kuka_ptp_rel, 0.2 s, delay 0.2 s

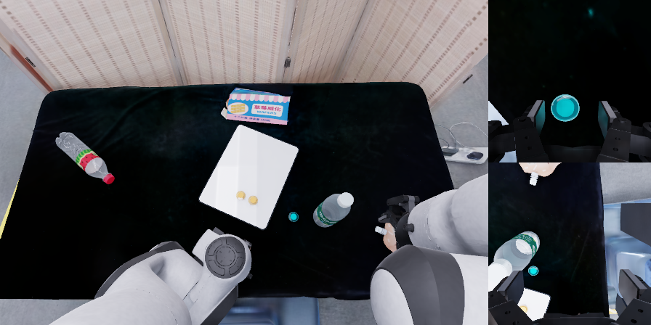R joints 0 -41 -1 -153 0 113 45, 335 -258 323, 2 0 -100, -100 2 -2, 85. L joints -42 9 3 -161 -5 171 -139, 291 28 32, 0 -1 -100, 87 -49 1, 50. Camera 250 -10 863, 39 4 -92, 8 -100 -1

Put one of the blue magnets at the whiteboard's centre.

L: PTP_REL {A1 0.03, A2 -0.06, A3 0.02, A4 -0.03, A5 0.02, A6 -0.02, A7 0.05}
L: GRIP(50.4)
